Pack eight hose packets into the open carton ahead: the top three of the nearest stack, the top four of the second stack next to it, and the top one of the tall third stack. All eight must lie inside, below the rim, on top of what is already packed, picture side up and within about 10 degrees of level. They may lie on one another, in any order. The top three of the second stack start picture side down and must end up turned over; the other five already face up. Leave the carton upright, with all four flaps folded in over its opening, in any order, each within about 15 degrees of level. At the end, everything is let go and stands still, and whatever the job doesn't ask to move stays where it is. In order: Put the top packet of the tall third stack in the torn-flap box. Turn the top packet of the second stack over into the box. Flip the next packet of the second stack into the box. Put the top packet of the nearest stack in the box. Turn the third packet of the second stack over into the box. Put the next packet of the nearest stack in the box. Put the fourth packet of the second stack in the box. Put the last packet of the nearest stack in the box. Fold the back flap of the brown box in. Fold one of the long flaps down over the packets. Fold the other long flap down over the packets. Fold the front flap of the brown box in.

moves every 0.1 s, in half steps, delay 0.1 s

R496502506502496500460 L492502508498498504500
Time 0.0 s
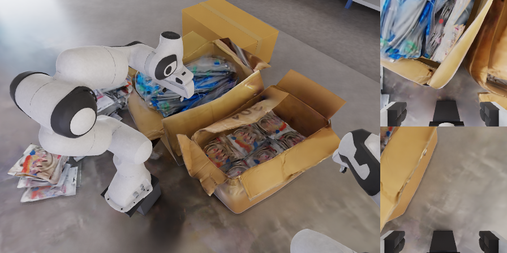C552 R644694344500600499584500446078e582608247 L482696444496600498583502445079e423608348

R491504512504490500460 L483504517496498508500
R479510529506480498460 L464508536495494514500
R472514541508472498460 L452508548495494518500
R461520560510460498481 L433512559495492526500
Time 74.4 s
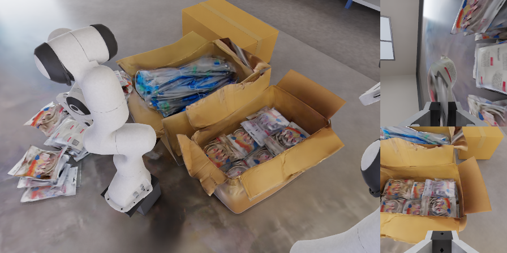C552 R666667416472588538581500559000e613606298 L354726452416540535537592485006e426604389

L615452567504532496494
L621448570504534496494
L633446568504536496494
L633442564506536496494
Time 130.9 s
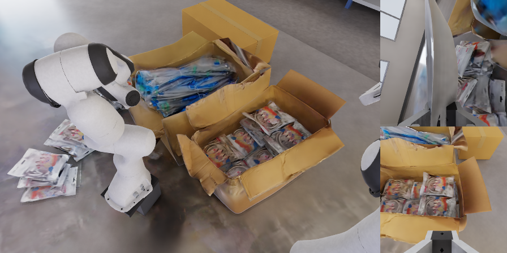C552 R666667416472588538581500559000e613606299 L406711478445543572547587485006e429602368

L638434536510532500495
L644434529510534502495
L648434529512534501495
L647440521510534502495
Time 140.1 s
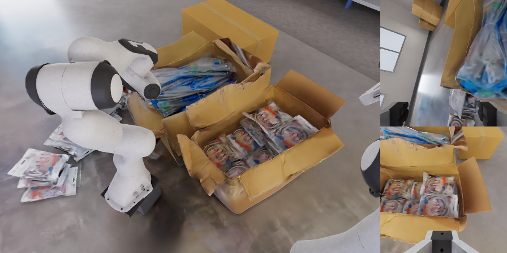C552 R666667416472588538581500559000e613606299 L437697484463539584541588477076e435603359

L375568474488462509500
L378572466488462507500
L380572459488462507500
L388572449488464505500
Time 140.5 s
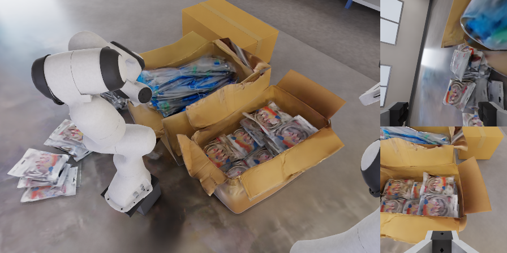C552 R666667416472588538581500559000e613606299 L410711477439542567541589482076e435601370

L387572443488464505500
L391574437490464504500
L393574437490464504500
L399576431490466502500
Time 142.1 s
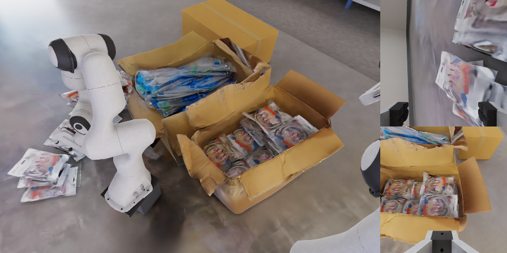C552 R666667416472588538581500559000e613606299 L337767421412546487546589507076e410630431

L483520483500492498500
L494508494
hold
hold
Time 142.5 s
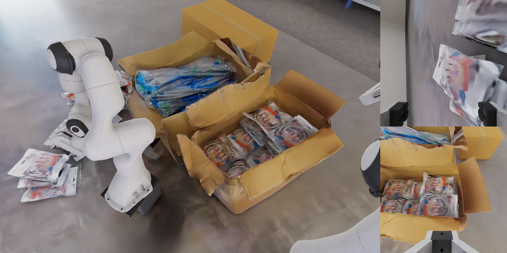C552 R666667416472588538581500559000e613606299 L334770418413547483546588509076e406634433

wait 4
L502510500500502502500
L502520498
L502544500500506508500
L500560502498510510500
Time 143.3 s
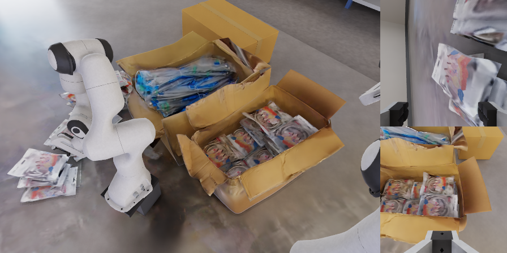C552 R666667416472588538581500559000e613606299 L334773418413546483545589508076e406638435

L498578500499512512500
L494582500501510512500
L476560501500508510500
L464542500500504506500
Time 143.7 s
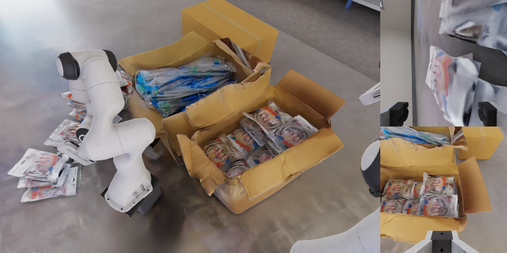C552 R666667416472588538581500559000e613606299 L334788417409539489539592504076e403653443

L458520498
L462514498
L472512499
L478510501
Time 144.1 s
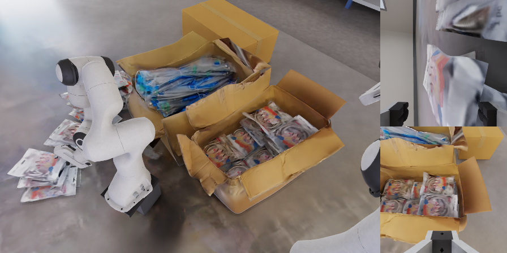C552 R666667416472588538581500559000e613606299 L326793416408537489537593504076e399661443

L478512499
L476512499
L476510499
L480508501
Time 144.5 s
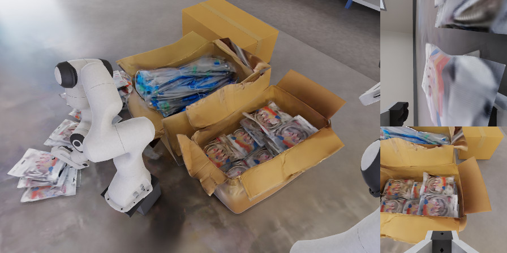C552 R666667416472588538581500559000e613606299 L322794416408537489537593504076e397663443

L490502500
L494498502
L494486502502502500483
L494474500502502500483
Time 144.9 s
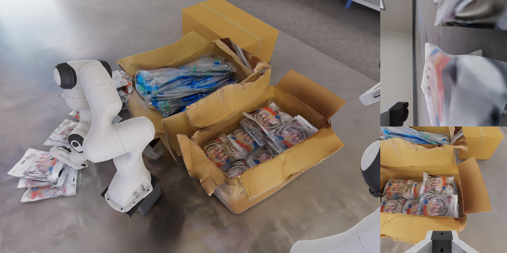C552 R666667416472588538581500559000e613606299 L320795416408538490537593504072e396663442

L492460500500502500471
L496458500500500500490
L498464502500500500471
L498468502500502500490e501468488
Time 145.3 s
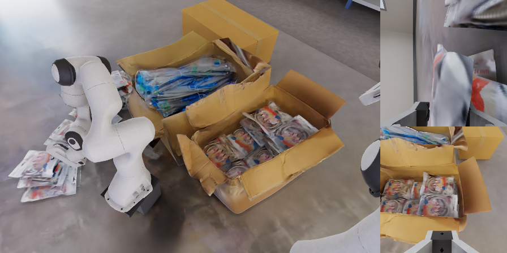C552 R666667416472588538581500559000e613606299 L319788416408537490537593504029e397658441

L498480500500502500471e497478488
L498488500502500500489
L498496500500500500494
L500494504500502500494
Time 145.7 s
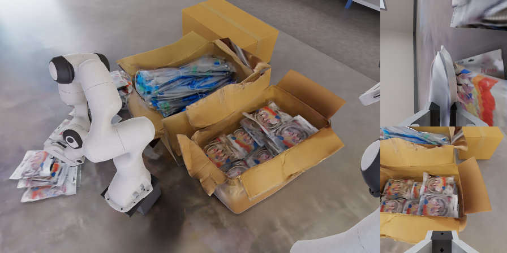C552 R666667416472588538581500559000e613606299 L319785416408538490538593504006e397654439

L498484504500502500494
L498476502
L496460500
L496450500
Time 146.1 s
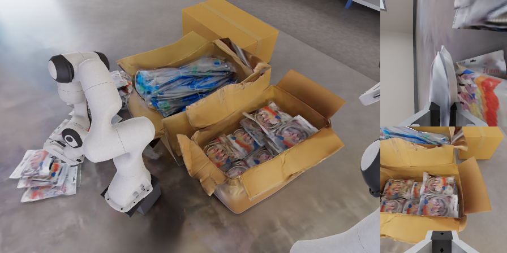C552 R666667416472588538581500559000e613606299 L318782416408538490538593503006e397651438

L496432500
L496422500
L511414512502504500495
L527414525504506498495
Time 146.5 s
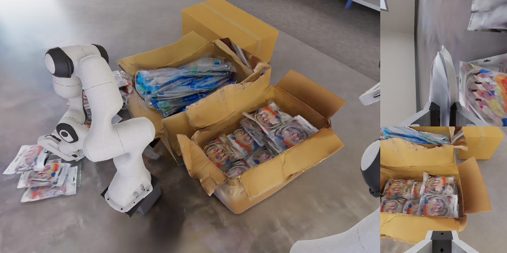C552 R666667416472588538581500559000e613606299 L317768416408538490538593504006e402639433

L546416536504510496495
L552418540504512494495
L552426540504512494495
L554430540504512494495
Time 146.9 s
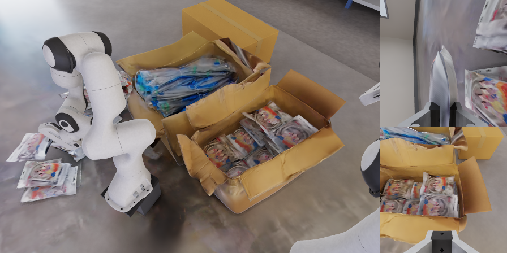C552 R666667416472588538581500559000e613606299 L326752424409542497542591503006e411622423

L550442536504512496495
L548448532506512496495
L531464523504508498495
L521476517502506498495
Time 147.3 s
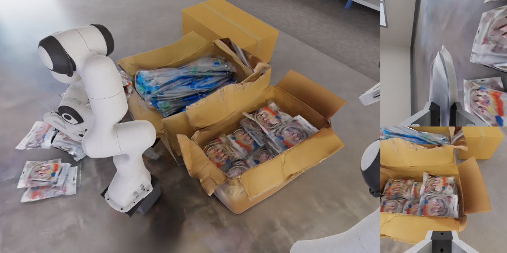C552 R666667416472588538581500559000e613606299 L337740432411546507546589503006e419611409

L506490508
L504496504
hold
L498496500
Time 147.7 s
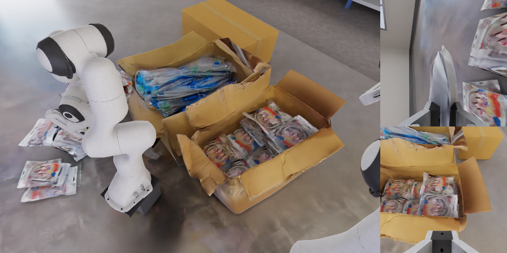C552 R666667416472588538581500559000e613606299 L338739432412546508547588502006e420609405

L498496502
L498496502
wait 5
L510494508500504500495
L519490515502506500495
L540480534504512498495
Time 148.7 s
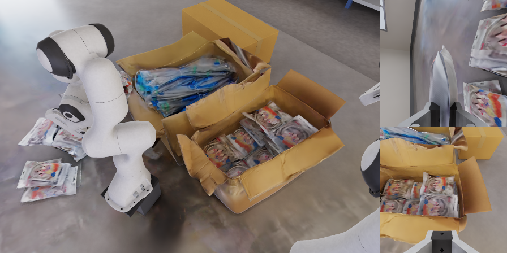C552 R666667416472588538581500559000e613606299 L339738434412546509546589502006e421608404

L554476544502516498495
L575466561504522496495
L585462564506522496495
L597454572508526498495
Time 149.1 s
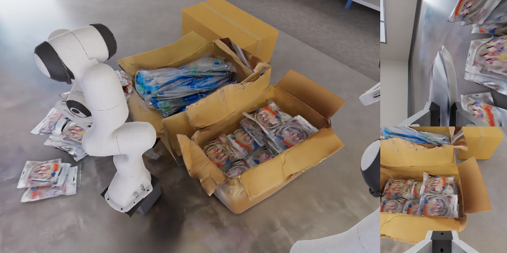C552 R666667416472588538581500559000e613606299 L352733444415547522548588498006e425605394

L606452575508530498495
L616448577508532498495
L622446576508532498495
L628442576510534500495
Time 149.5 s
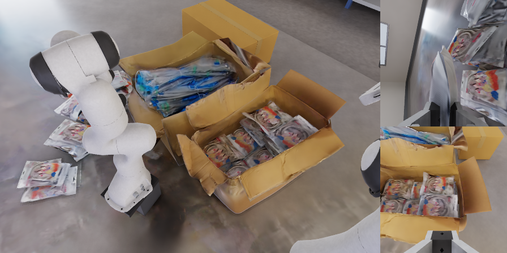C552 R666667416472588538581500559000e613606299 L375722460423547543549587492006e430602378

L634442574510538500495
L639440564510538500495
L641438560510538500495
L647436551512538499495
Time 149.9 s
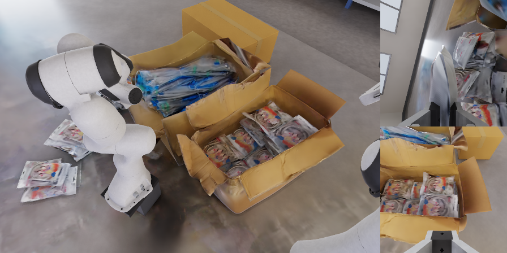C552 R666667416472588538581500559000e613606299 L404710475439543566546588486006e432602366

L648438543510538500495
L652438531510538502495
L653436525512540503495
L655440515512540503495e487506481
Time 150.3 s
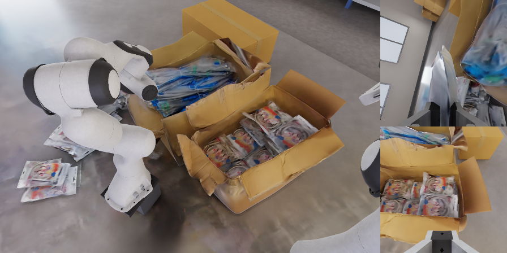C552 R666667416472588538581500559000e613606299 L436696483460536584540590480006e432603358

L655442509512538503495e486504491
L658444501510538504495
L658444495510538504495
L658450487508538504495
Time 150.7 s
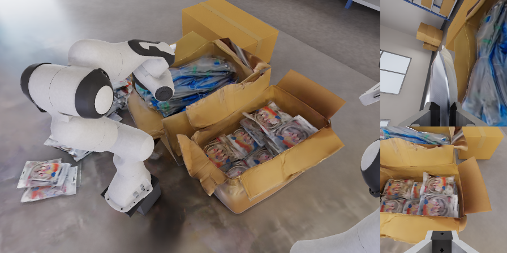C552 R666667416472588538581500559000e613606299 L474683484489527596530593477006e431604356

L657452485508538506495
L659462477508538508495
L659466475508536506495
L655474469506534508495
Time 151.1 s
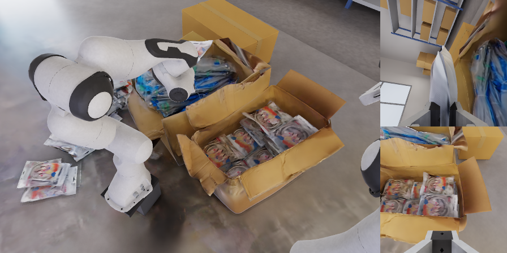C552 R666667416472588538581500559000e613606299 L502675479512521597520595477006e432603359

L655478465506534508495
L650490459506532508495
L648496457508532508495
L640506457508530510495
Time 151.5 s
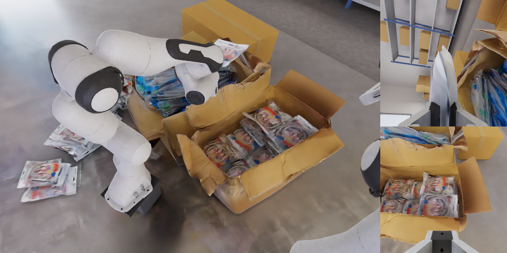C552 R666667416472588538581500559000e613606299 L534671470534518592508597478006e439602367

L636514458506530510495
L626526460506526510495
L622534460506524510495
L610550465504522510495
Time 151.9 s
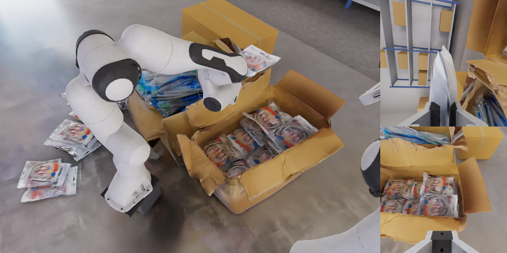C552 R666667416472588538581500559000e613606299 L561675460551516584497599483006e450602378

L605556467504522508495
L593568476502518508495
L587578478502516510495
L572592489500512510495
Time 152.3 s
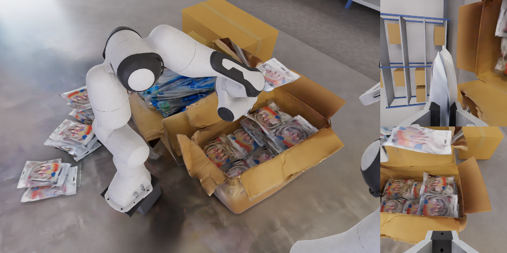C552 R666667416472588538581500559000e613606299 L581688453561518577487598487006e464606390

L562598499498510510495
L548610508496506510495
L545612510494504508495
L537614514494502508495
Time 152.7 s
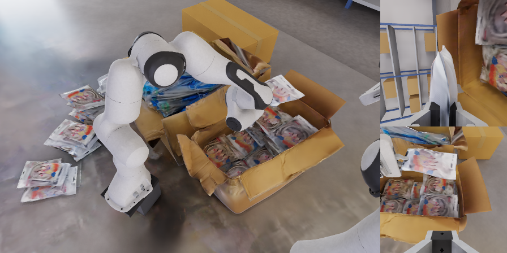C552 R666667416472588538581500559000e613606299 L592709453564524573478597487006e478616402

L531616517494502508495
L525608519496500506495
L521604519496500504495
L519590513
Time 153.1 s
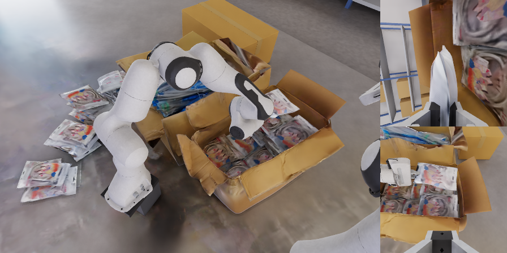C552 R666667416472588538581500559000e613606299 L597733456562531572472595483006e490629412

L517582513
L513560511
L510548508
L508526504500500498514e518520495
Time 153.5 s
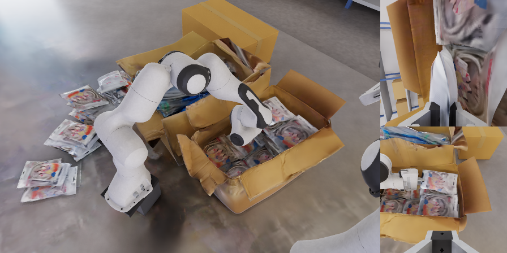C552 R666667416472588538581500559000e613606299 L599749459562532572472594483006e497640416

L506516502e514512491
L506508498498500498525
L502510498498500498512
L500514502498500498532
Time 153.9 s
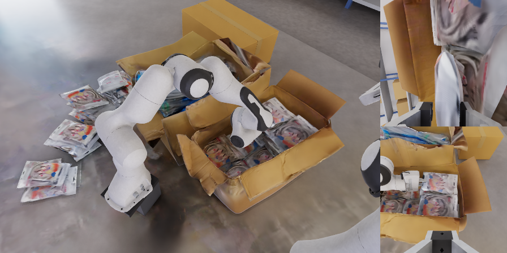C552 R666667416472588538581500559000e613606299 L600751459562531572472595484026e499642415

L500516500498500500524
L500518500498502500534
L500518498498502500518
L500520498498500498516
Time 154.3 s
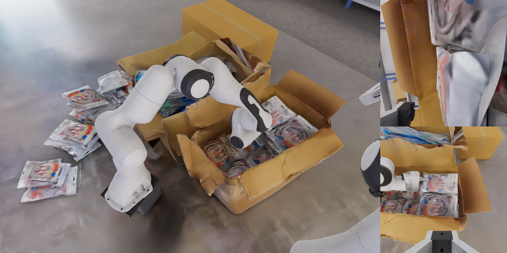C552 R666667416472588538581500559000e613606299 L600753459562531572472595484068e499644416

L500520498e512510491
L502512498e510506490
L502506498
hold
